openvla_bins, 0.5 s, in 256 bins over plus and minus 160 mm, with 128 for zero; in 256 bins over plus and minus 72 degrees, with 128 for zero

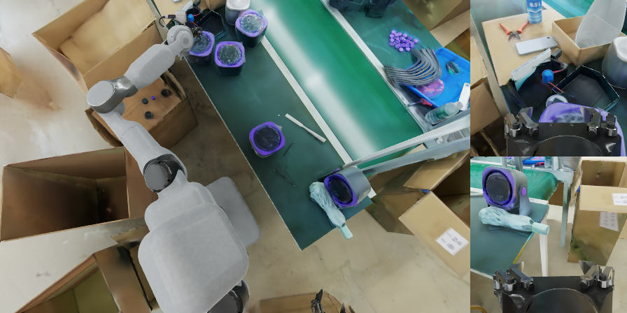R 356 513 879, 48 -48 73, 79 60 -13, 88. L -213 -605 1154, -2 -56 83, 100 -3 0, 76. Camera 1133, 0 -22 -97

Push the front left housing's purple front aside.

128 128 128 128 128 128 255 149 112 126 126 128 130 220
